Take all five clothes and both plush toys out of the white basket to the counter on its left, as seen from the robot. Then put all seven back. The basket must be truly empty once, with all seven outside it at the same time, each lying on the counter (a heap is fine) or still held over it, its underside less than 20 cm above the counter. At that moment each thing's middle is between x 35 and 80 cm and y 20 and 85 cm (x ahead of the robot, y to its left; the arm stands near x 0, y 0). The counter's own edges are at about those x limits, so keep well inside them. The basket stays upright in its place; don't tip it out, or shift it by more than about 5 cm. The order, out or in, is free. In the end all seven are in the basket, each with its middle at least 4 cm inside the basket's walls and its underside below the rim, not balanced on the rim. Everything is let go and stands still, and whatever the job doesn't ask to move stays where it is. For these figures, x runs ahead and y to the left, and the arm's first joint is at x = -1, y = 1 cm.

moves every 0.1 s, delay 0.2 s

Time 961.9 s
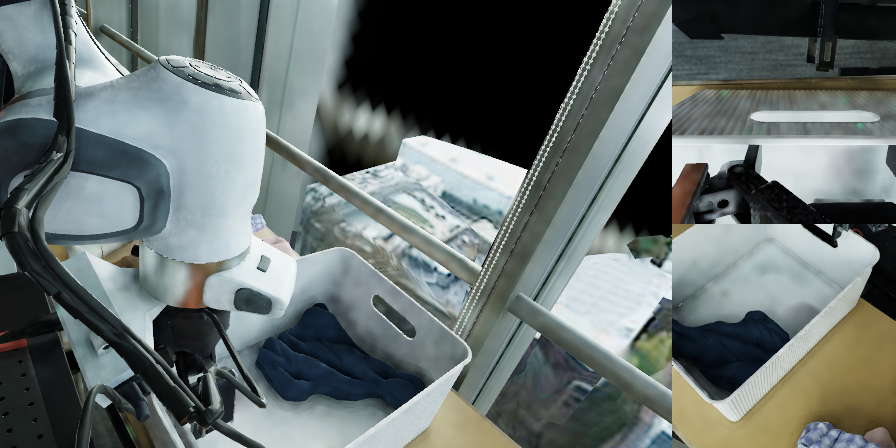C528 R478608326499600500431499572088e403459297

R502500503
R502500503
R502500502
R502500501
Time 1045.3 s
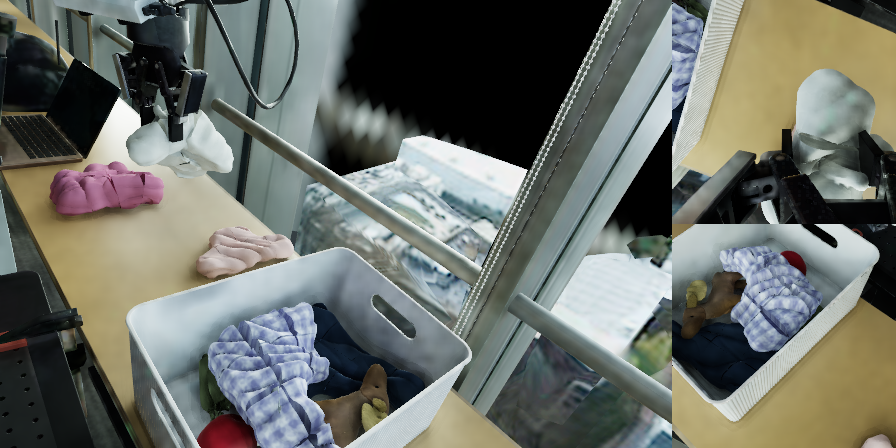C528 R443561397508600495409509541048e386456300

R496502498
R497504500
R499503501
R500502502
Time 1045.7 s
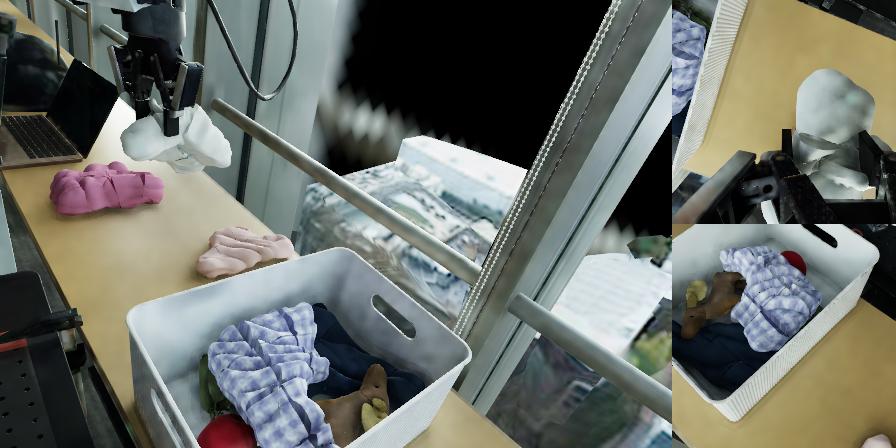C528 R442560395507600495409509541048e385456298

R501501502
R501501502
R501500503
R501500503
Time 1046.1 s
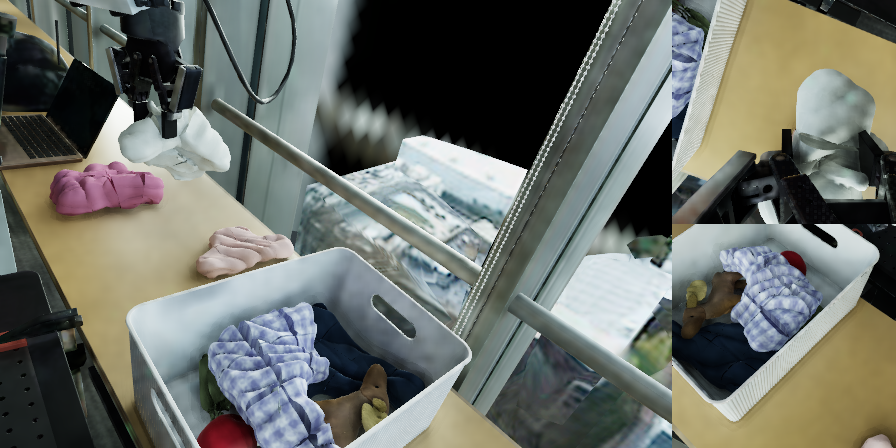C528 R442561395507600494409508541048e385456298

R501501503
R501500502
R501500502
R501500502
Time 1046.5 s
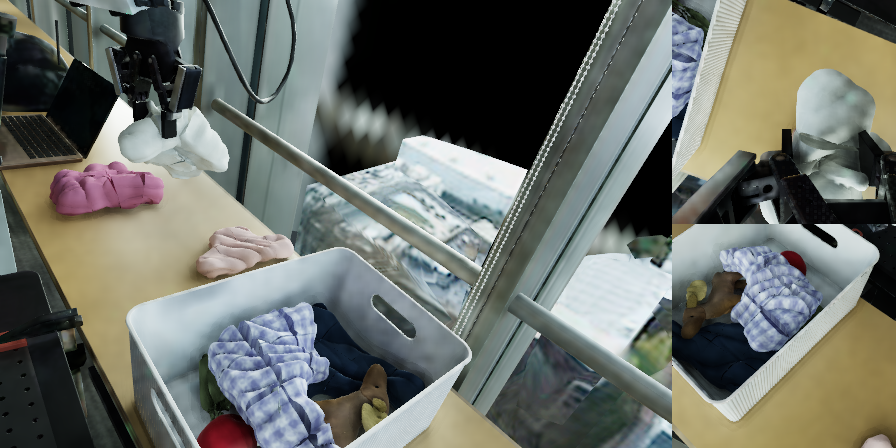C528 R442561395507600494409508541048e385456298

R501500502
R501501502
hold
hold
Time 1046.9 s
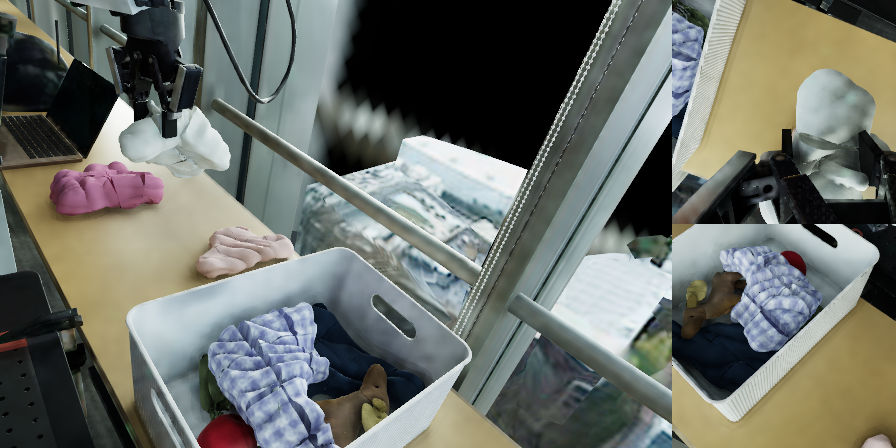C528 R442560395507600495409508541048e385456298

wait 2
R512502492499502499490
R524503483498503498490
R535503476498504497490
R541503471497504496490
R544504469497504495490
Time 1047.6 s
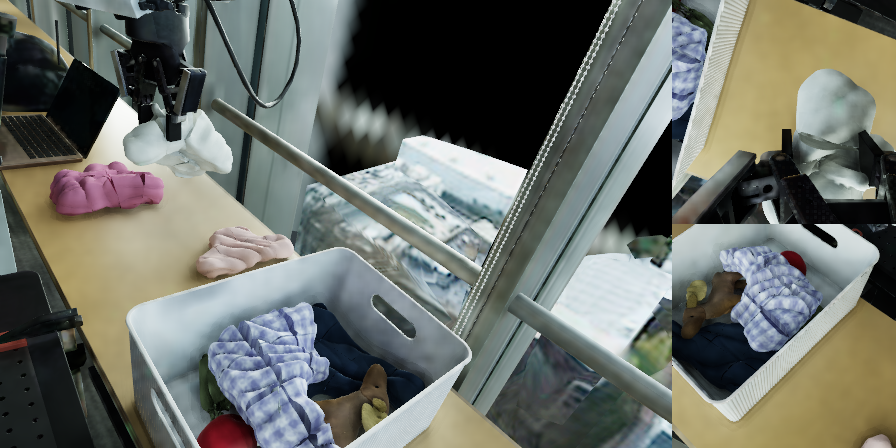C528 R446561393507600494410508544048e386456298

R544504468496503495490
R543504469496503495490
R542504469496503495490
R542504470496503495490
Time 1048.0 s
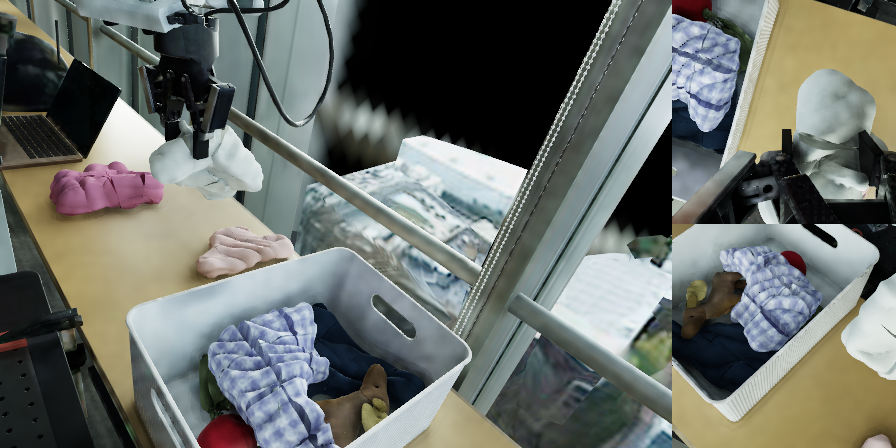C528 R459562385509599492413512548048e388456298

R543503470496503495490
R544503470496503495490
R545502470496503495490
R545502471496503495490
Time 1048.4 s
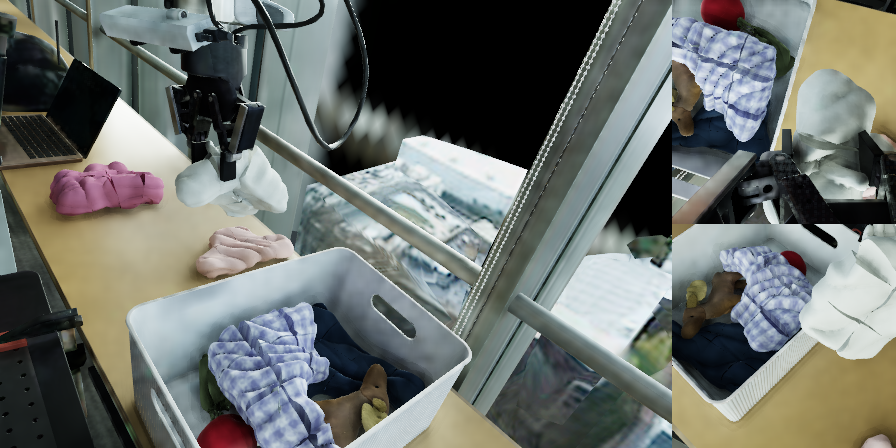C528 R471564376511599490416515552047e390456298

R546501472495503495490
R546501472495503495490
R546501473495503495490
R547502473495503495490
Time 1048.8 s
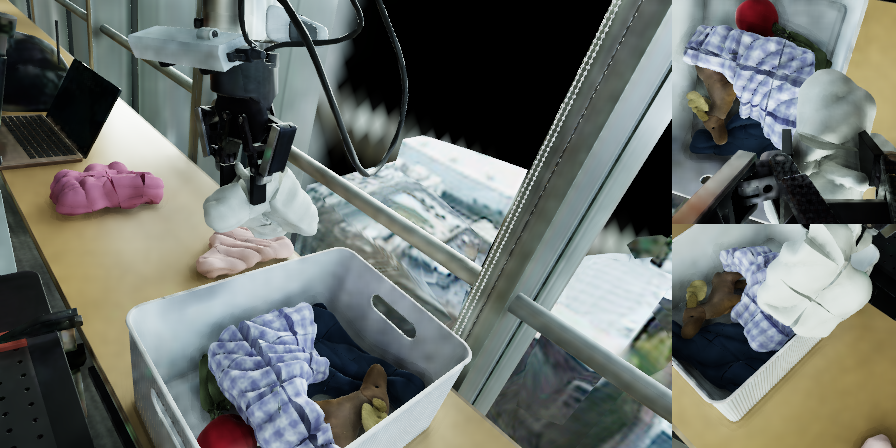C528 R482565368514598487419519556047e393457299

R547502472495503495490
R547504472495503495490
R547505472495503495490
R546509473495503495490
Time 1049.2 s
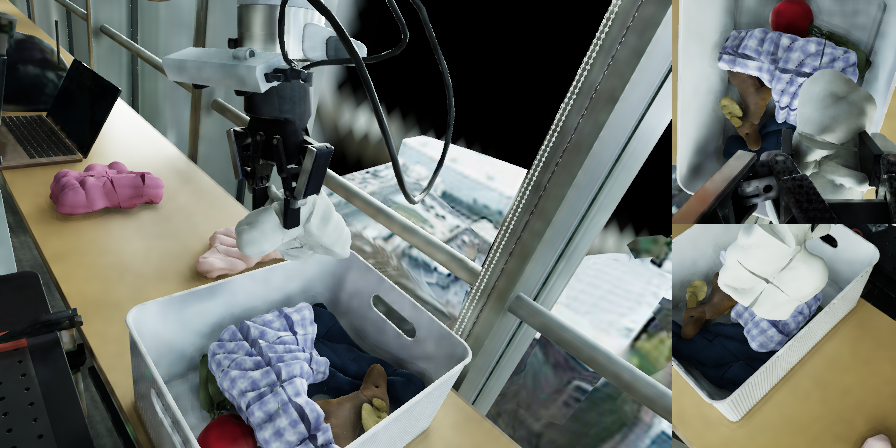C528 R494567360516597484422522559047e397458301

R546512473495503496490
R543518475495503496490
R542523476495502496490
R537530480495501496490
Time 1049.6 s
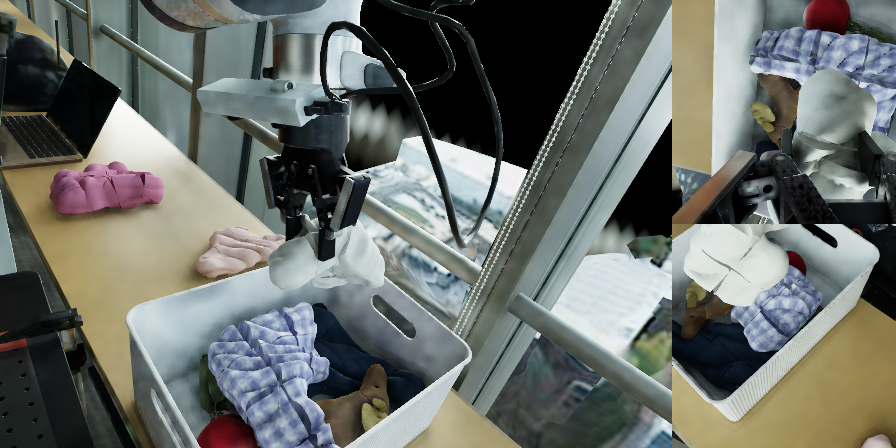C528 R506571353518597482426525562047e403460304

R532535483496501496490
R526539486496500497490
R522541488496500497490
R520542489496500497490
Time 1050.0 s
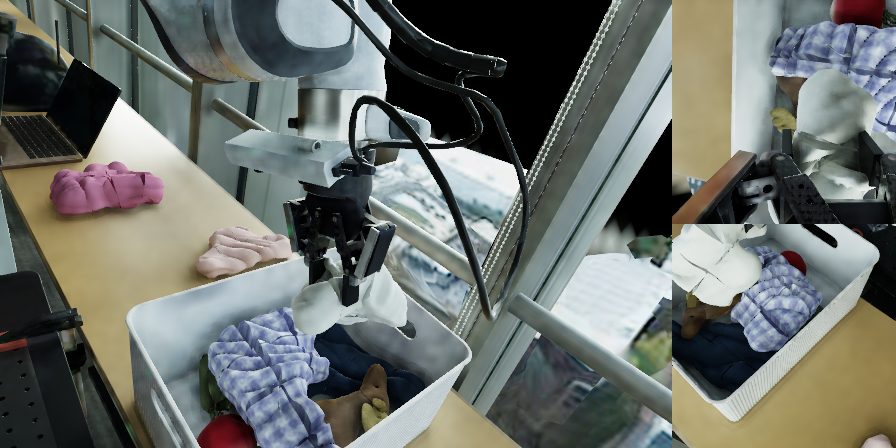C528 R514583347519596480428527564047e410465308

R518542490497500497490
R518542490497500497490
R517539490497500497490
R515528491497500497490
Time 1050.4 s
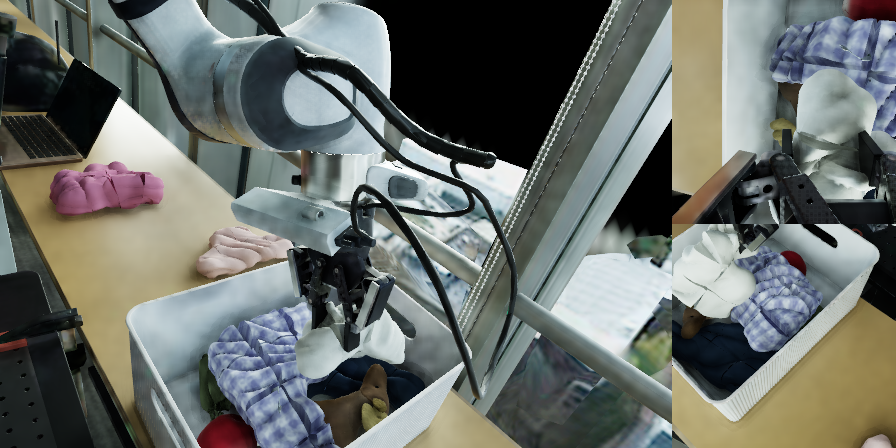C528 R517595345519596480428528563047e416469312

R514522492497500497490
R514517493497500497490
R513515494497501497490
R512514494497501497490
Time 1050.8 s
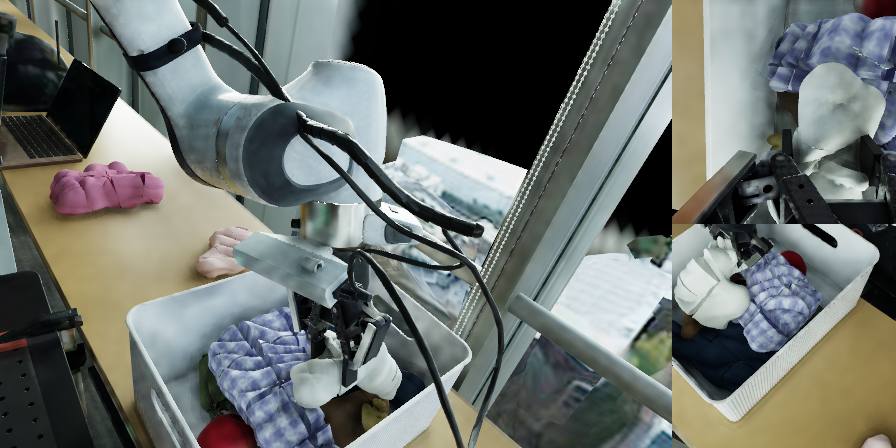C528 R519605343519596480428528563047e421473315

R511512495497500498490
R509508496497500498490
R509506496497500498490
R509506497497500498490
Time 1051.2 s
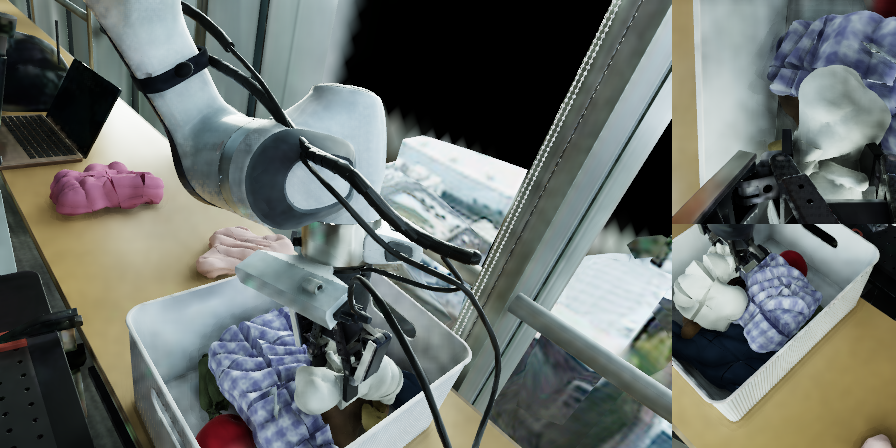C528 R520609342519596479428528563047e423475316

R509507496497500497490
R509508496498500497490
R508508496498500498490
R507505496497500498540
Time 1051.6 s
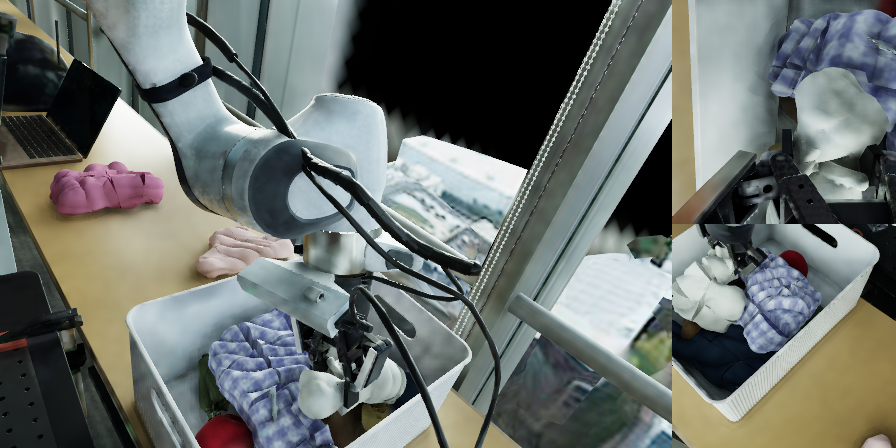C528 R521611342520596479428528563047e424477317

R507502497497500498540
R506500498497500498540
R506499498498500498532
R506498498498500498523
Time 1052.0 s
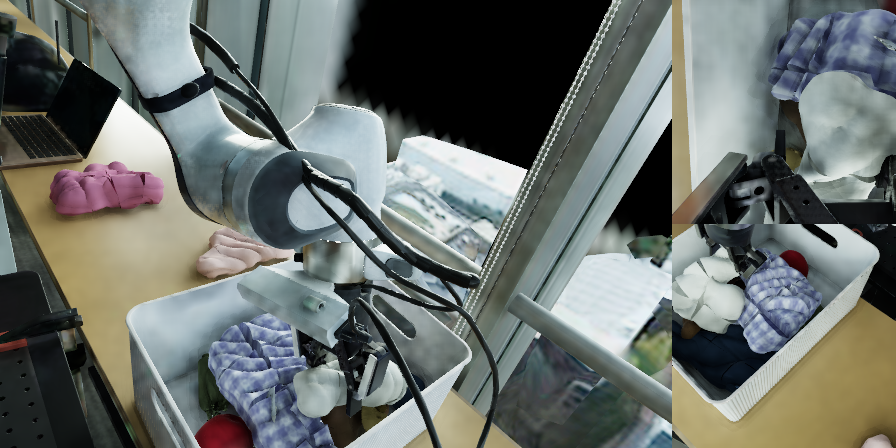C528 R522613341519596479428528563065e425477317

R505498498498500498514
R504499499
R502500499
hold
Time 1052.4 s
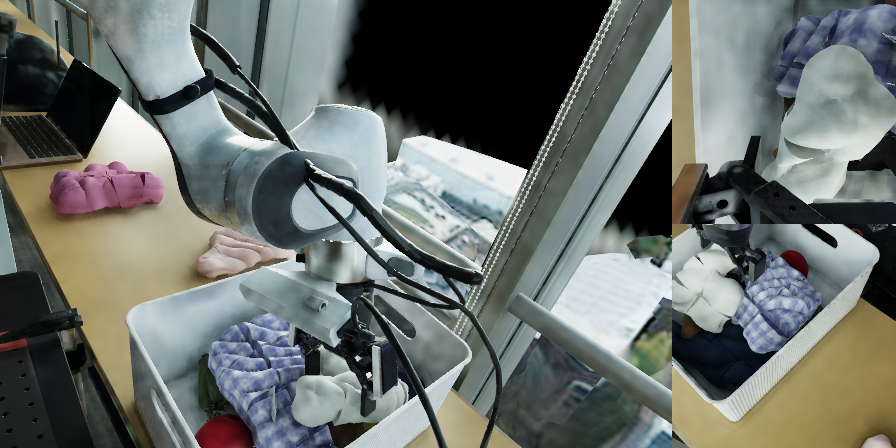C528 R523613341521595478428530563088e426478317

hold
hold
hold
hold
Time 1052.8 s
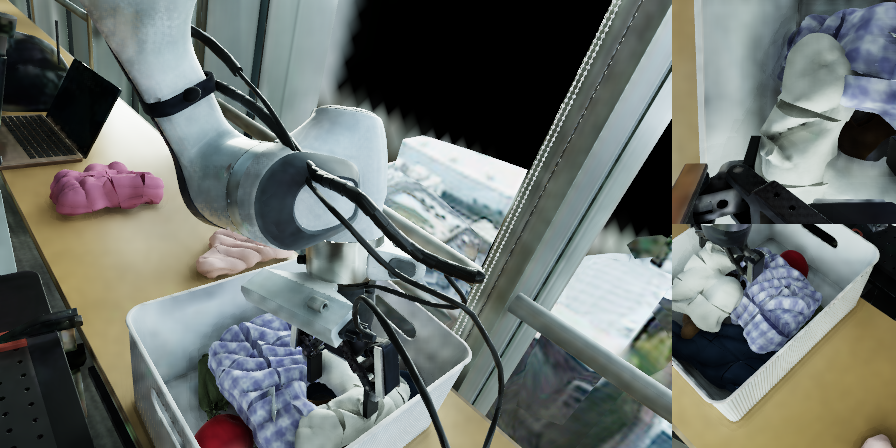C528 R523613340521595477429531563088e426478318

hold
hold
hold
hold
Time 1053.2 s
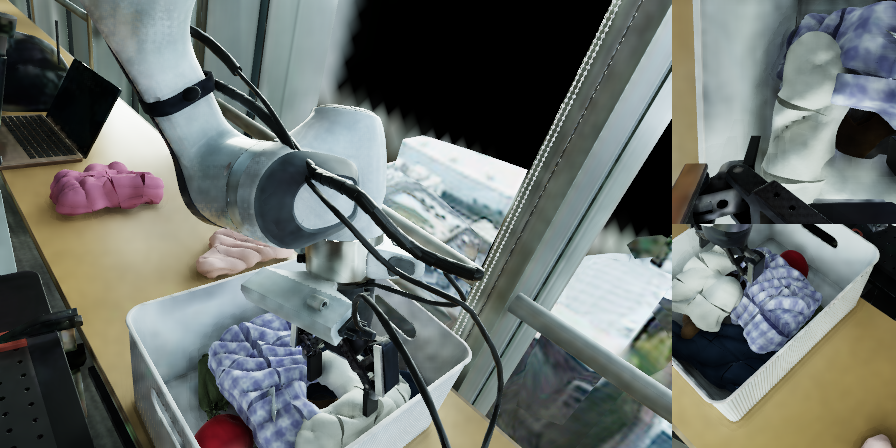C528 R523613341521595477429531563088e426478318

hold
hold
hold
hold
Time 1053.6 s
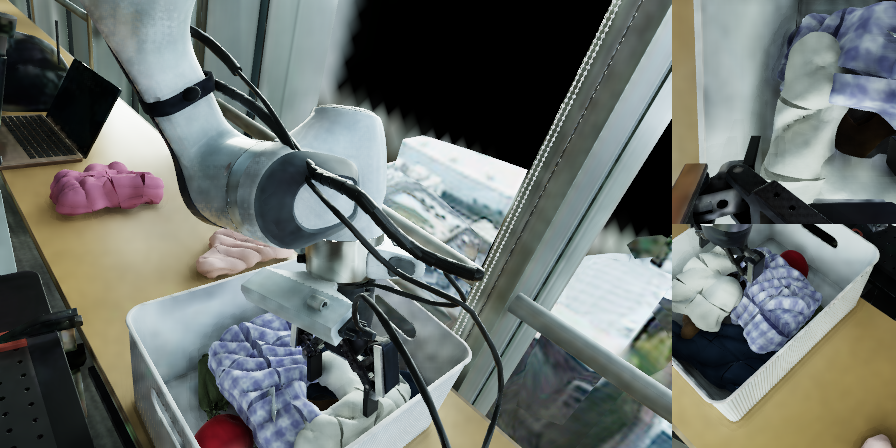C528 R523612341522595477429531563088e424477317

hold
R494477506
R490454512
R484441522
R477436529501501502500
R472450535502502503500
R469466538503502505500
R469483540504503506500
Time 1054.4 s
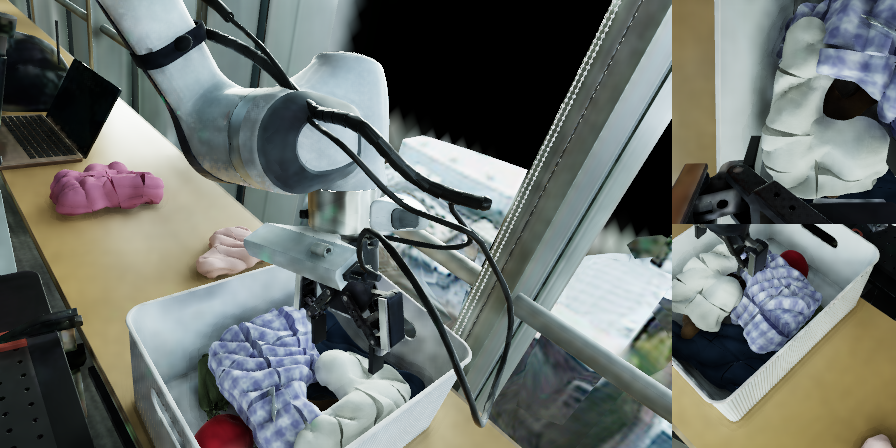C528 R521597349523595478429532563088e419472316

R470492541504503506500
R471496542504503506500
R472496543504503505500
R473496543504503505500
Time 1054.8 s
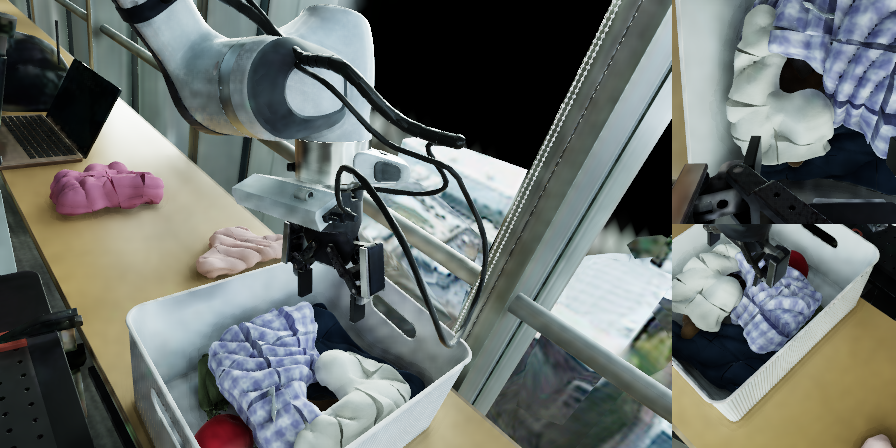C528 R511593363520596482429527565088e414470317

R474497544503503506500
R474497544503503506500
R475498545503503506500
R476500545503503506500
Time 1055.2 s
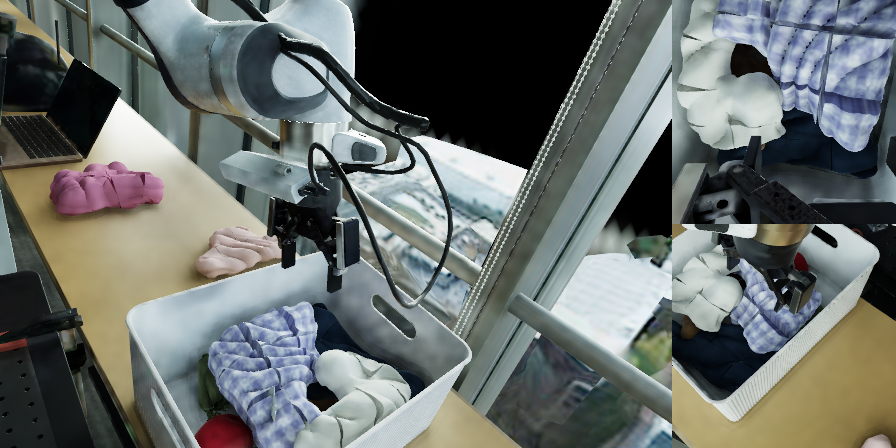C528 R505593373517597484429523567088e413470319

R477500545503503506500
R477501545503503506500
R477501546504503506500
R476501546504503506500
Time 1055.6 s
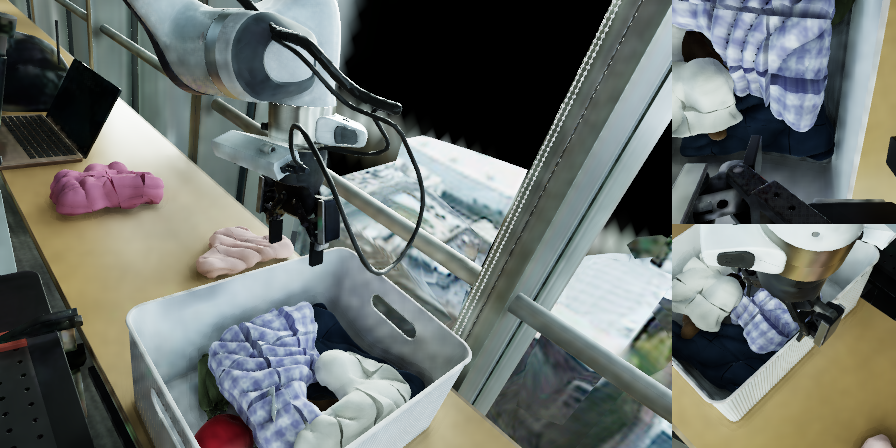C528 R498593386514598487430519568088e412472322

R476501546503503506500
R476502546503503506500
R476503546503502506500
R477507546503502506500
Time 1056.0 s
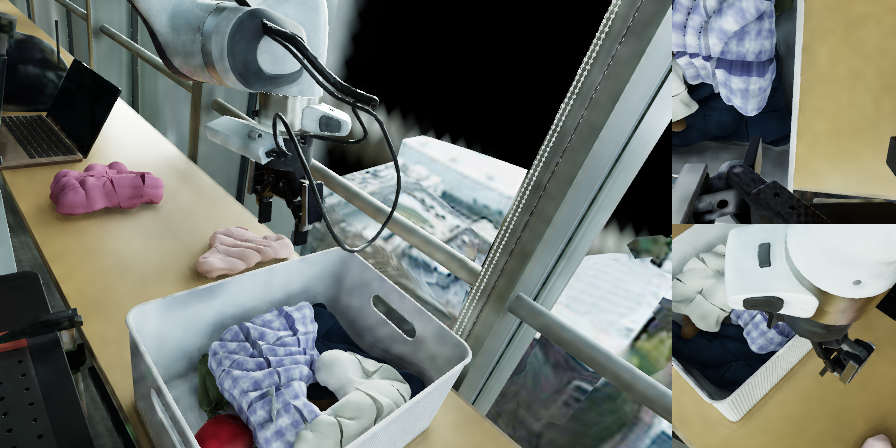C528 R491593399511599491430514570088e412474326

R477509545503503506500
R478513545503503506500
R478515545503503506500
R479518544503502506500
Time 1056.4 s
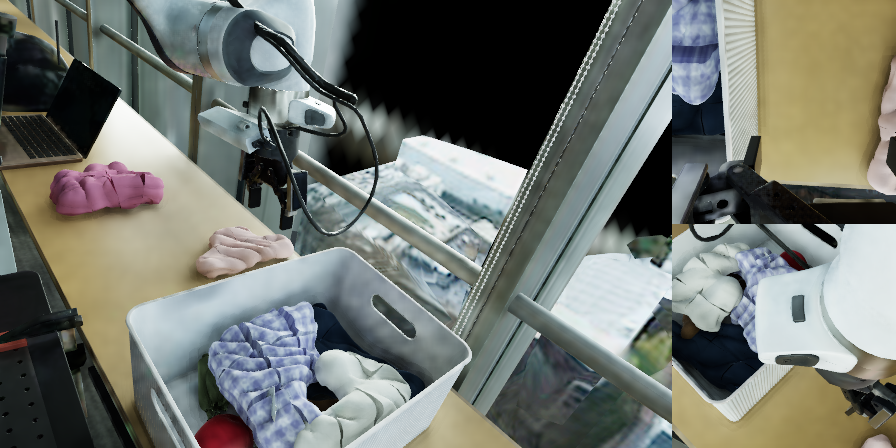C528 R484596411508599494431510572088e412477331

R479520544503502506500
R485514532502502505500
R487514529502502505500
R488513527502502504500
